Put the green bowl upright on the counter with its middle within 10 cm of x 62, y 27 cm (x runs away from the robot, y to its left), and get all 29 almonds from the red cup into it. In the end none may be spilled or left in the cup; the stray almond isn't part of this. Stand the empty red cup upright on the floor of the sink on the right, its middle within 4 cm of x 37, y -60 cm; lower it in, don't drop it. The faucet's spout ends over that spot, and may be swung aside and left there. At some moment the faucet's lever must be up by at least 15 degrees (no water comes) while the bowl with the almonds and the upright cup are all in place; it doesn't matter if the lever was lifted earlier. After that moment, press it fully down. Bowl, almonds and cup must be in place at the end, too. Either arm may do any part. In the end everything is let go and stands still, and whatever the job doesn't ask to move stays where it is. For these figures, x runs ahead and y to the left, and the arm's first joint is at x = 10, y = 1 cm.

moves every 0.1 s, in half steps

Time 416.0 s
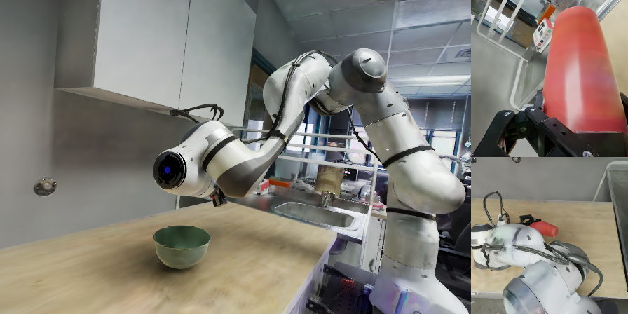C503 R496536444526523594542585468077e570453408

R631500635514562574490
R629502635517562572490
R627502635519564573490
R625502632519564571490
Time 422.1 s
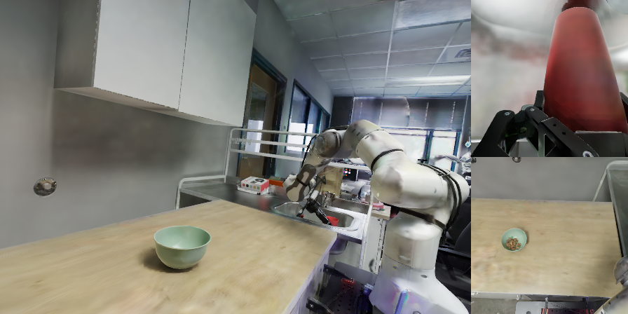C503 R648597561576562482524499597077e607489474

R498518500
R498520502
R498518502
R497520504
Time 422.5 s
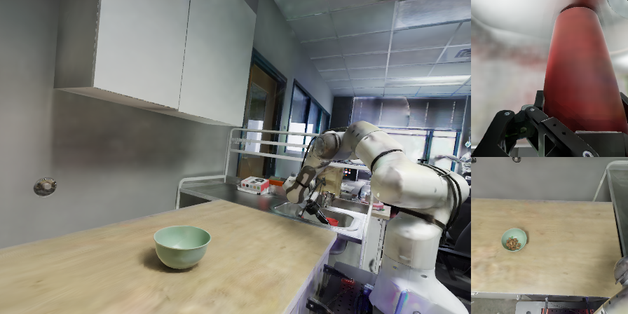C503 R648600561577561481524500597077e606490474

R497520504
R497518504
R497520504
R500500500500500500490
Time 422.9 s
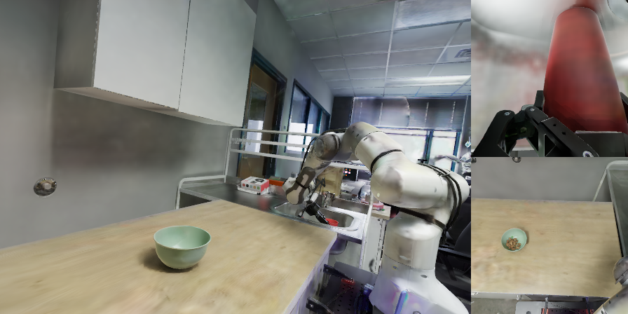C503 R648601561577561481524500597077e606491475

hold
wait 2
R500500500500500500514
R500500500500500500511
R500500500500500500511
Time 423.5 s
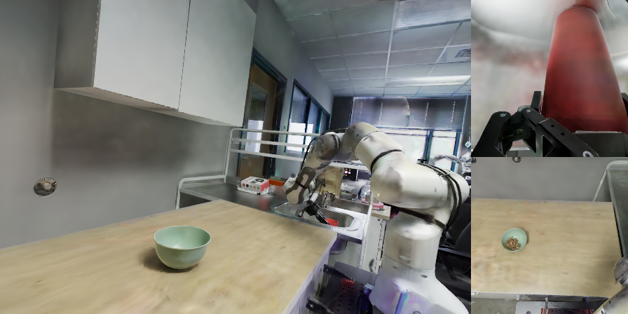C503 R648600561577561481524500597086e606491475

R500500500500500500506
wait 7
R483488505
R464474507
R445456512
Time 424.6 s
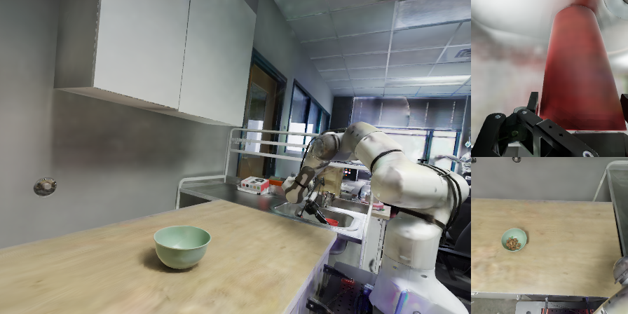C503 R646598562577560481524499597088e605491474

R428444515
R422430513499496506500
R422420511498494510500
R427392510499488516500
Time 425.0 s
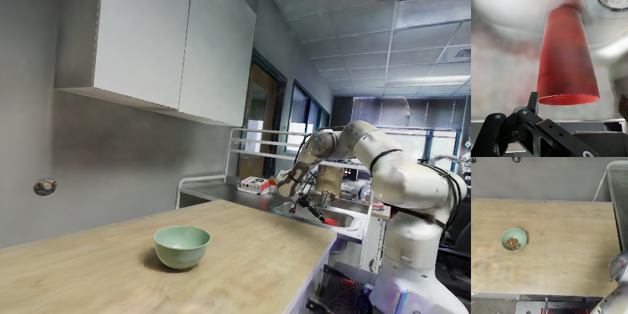C503 R637590565579559484521498598088e602490473

R429366509498482520500
R438346513497472524500
R445334512495462526500
R470340529493444523500
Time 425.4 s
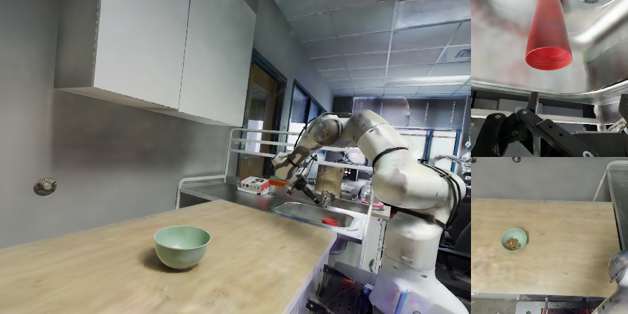C503 R628569571576565493510499600088e601478468

R491350549493426523500
R520374567494412519500
R540394575492406519500
R559422577493400515494
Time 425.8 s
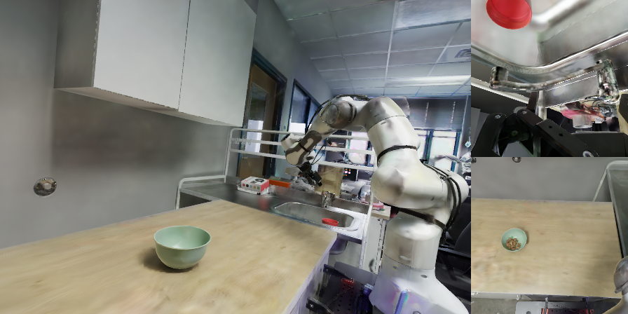C503 R630545587565573524466500594088e610462459

R565442576491398513493
R576476570494396509481
R581502565495396505485
R579532554497406504475
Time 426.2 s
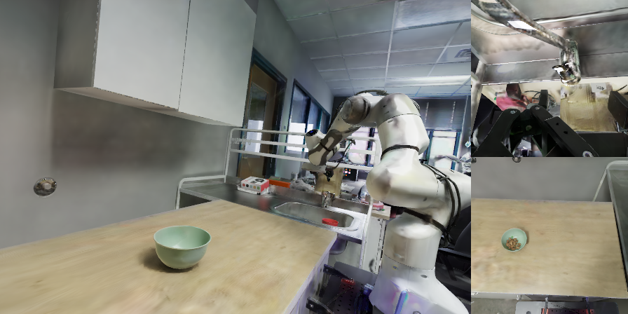C503 R645540601544575549424502565068e623458457

R572550547497414504484
R541562539499436506484
R518568534501456506490
R494568529503474507500
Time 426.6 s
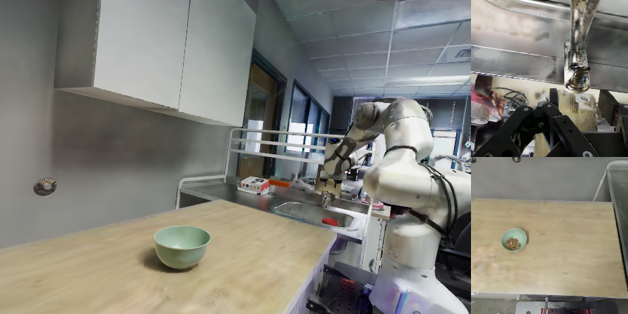C503 R657549605529577557409504541051e635462460

R480566529505484507500
R478558528505490507500
R485550526505494507500
R490528522505494505500
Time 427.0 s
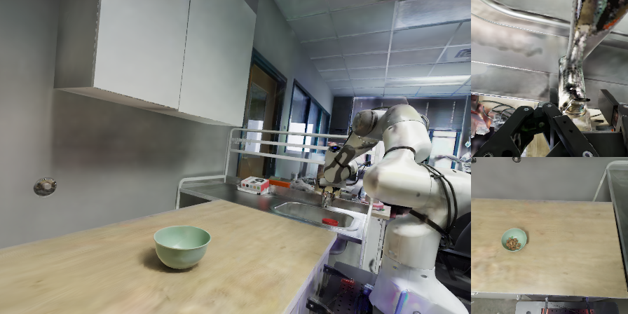C503 R656560607524578558407502536050e637468464

R490508518506496503500
R491494517506496503500
R491488513506496503500
R490488510506496503500
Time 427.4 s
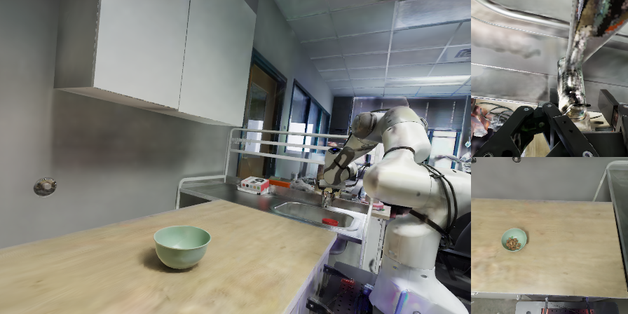C503 R656562608524578558407502536050e638470465

R490492508506496503500
R491494506504498503500
R493498503
R496500501
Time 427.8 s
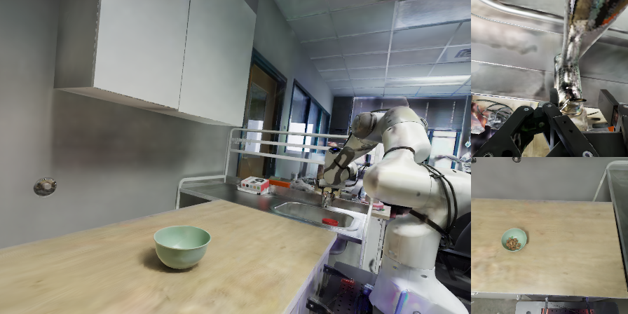C503 R655561609523577560406501535050e638470465

hold
hold
hold
hold
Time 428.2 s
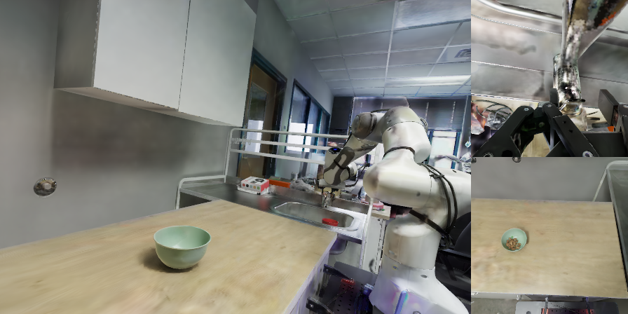C503 R655561609522577560406500535050e638470465

hold
R498500500500500500460
R500500500500500500460
R500500500500500500460
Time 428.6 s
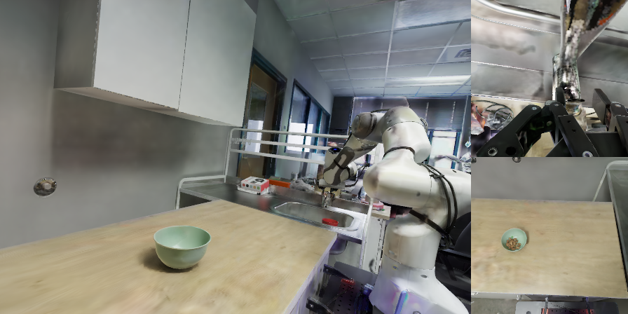C503 R655561609522577560406500535034e638470465

R500500500500500500462
R500500500500500500471
R492500500500498500480
R492500500500498500480
R492500500500498500480
R492500500
R492500500
R492500500
R492500500
R491494502493498503490
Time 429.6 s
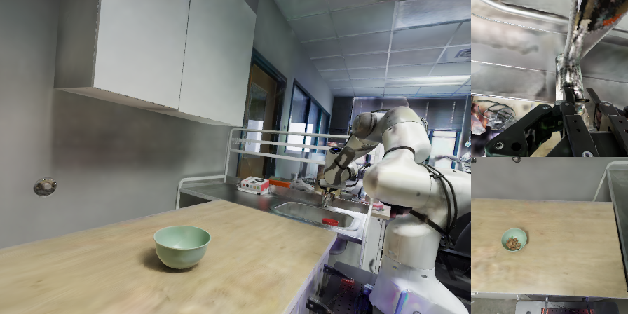C503 R656561609522577560406500535021e638470465

R493486505484498507490
R494480509478500510490
R494474511473500511490
R495472513471500511490
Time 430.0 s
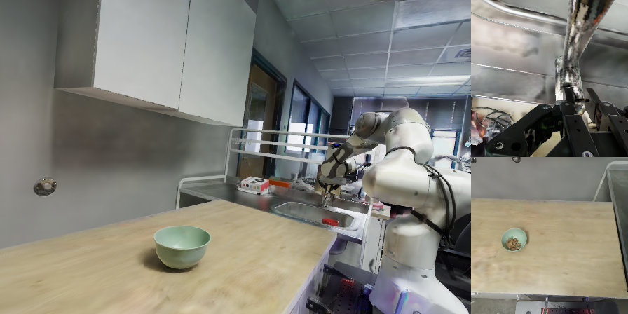C503 R656559610519584551406500534020e641471466

R497470516471500511490
R497468518471500511490
R498468520471500511490
R498468520474500509490
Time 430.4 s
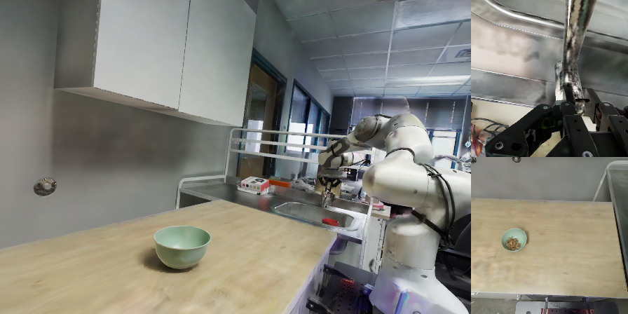C503 R657557610514591538406500534020e642477468

R498468522476500510490
R498472520485500505490
R497476518493500503490
R497480516
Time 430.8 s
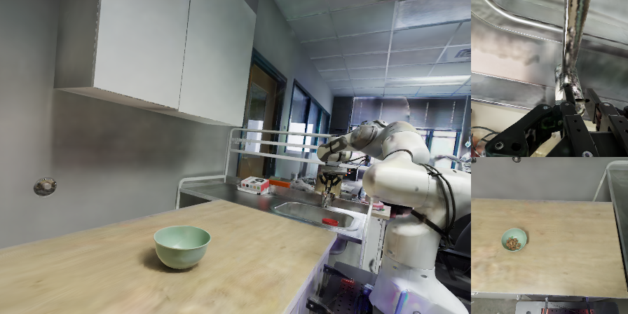C503 R657556611511595530406500534020e641485472

R497480516
R495480515
R495482515
R495482515
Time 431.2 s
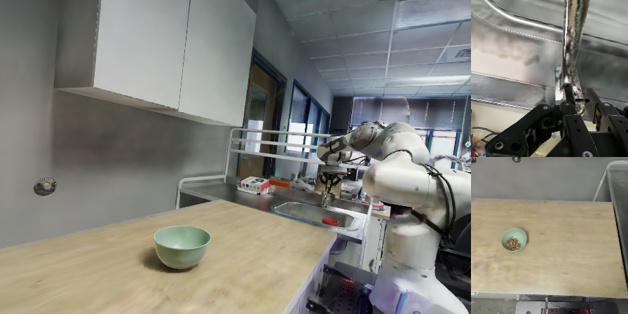C503 R657556611511595529406500534020e641485473

R495482515
R500466512509500498514
R502450509513500496513
R504440511517500495513
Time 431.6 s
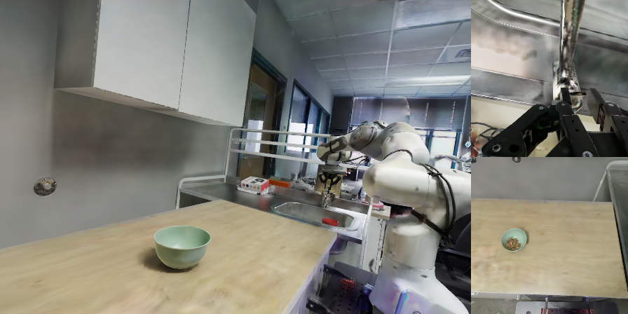C503 R656553614511594533406499534030e641485472

R507442503516500493506
R512460488512502492478
R516478481508504491478
R519490475503506493481
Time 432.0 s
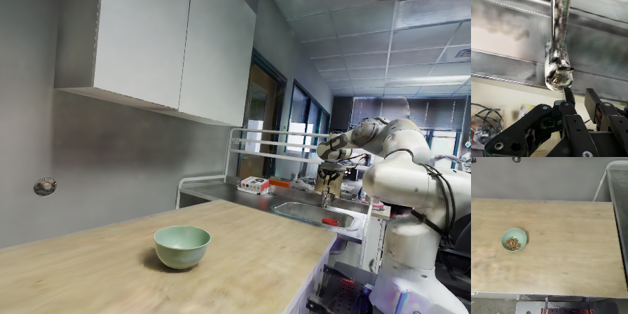C503 R655548616511591540405497532021e641482471

R519494473502506492490
R521494474500508492500
R521494474500508492500
R523492476498508491500
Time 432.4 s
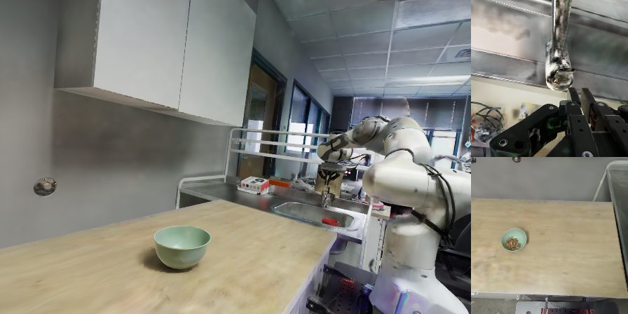C503 R656547616512590542405498532011e641479470

R519496477497506493500
R512504480497504495500
R505510485
R500512492
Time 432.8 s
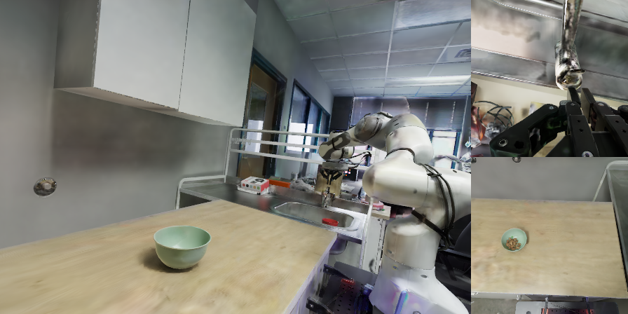C503 R658546613515590541406500534011e642476468

R498510500
R497504504
R499500506
R499498506
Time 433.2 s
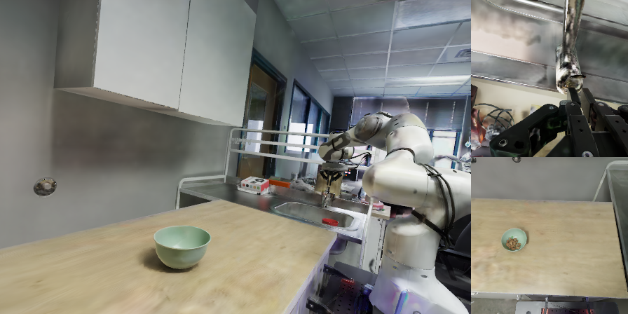C503 R657547612515590540406500534011e642476468

R499498506
R499498506
R499498506
R499498506
R499498506
R499498506
R499500506
R501502504
R502504502
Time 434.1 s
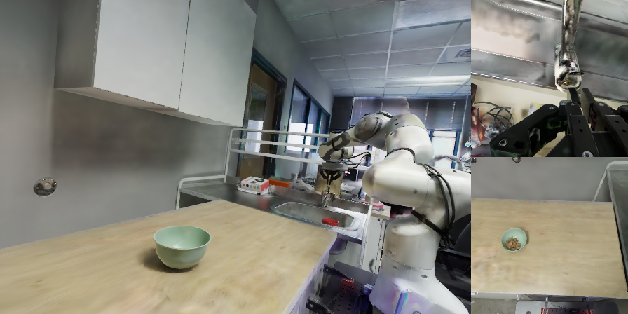C503 R657546613515590541406500534011e642476468

R502504502
R502504502
R500504502
R500504502
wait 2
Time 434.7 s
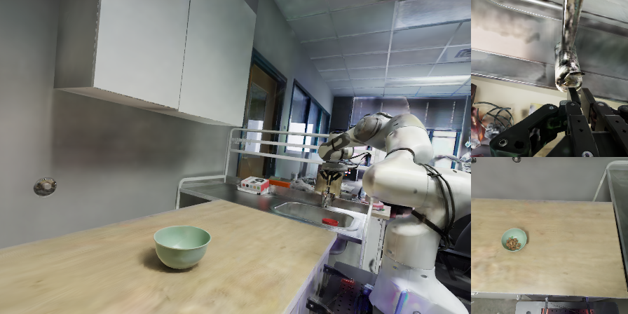C503 R657547613515590541406500534011e642476468

hold
R500512492
R497524485
R496534481
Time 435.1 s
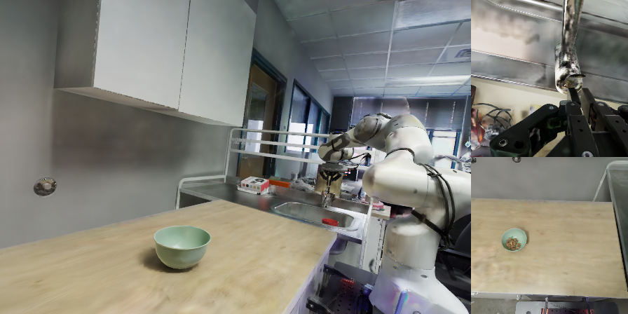C503 R657548613515590540406500534011e642477468

R496540477
R496540479
R498540479
R498542477
